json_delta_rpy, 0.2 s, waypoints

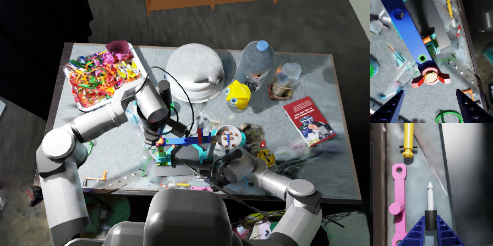R 340 -124 17, 1 43 -90, 100 1 2, 16. L 423 88 323, -3 -8 -100, -95 31 1, 70. Camera 39 -12 1326, 40 0 -91, 5 -100 2

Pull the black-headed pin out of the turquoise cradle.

{"right": {"position": {"x": -0.3, "y": 0.3, "z": 0.0}, "rotation": {"roll": 0.0, "pitch": 0.0, "yaw": 0.1}, "grip": 0.29}, "left": {"rotation": {"roll": 0.1, "pitch": -0.1, "yaw": 0.1}}}
